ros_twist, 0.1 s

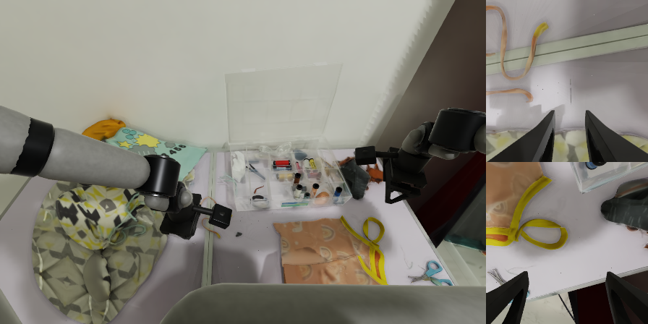R 436 -305 135, 1 0 -100, 95 -31 1, 68. L 353 193 63, 0 0 -100, -99 13 0, 26. Base. Camera 65 61 607, 70 0 -72, 1 -100 1

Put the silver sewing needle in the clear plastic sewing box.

right_twist: {linear: {x: -0.046, y: -0.114, z: 0.010}, angular: {x: 0.06, y: 0.03, z: -0.30}}
right_gripper: {position: 0.077}
left_twist: {linear: {x: 0.015, y: 0.102, z: -0.089}, angular: {x: 0.10, y: 0.04, z: 0.09}}
left_gripper: {position: 0.026}
cmd_vel: {linear: {x: 0.000, y: 0.000}, angular: {z: 0.00}}
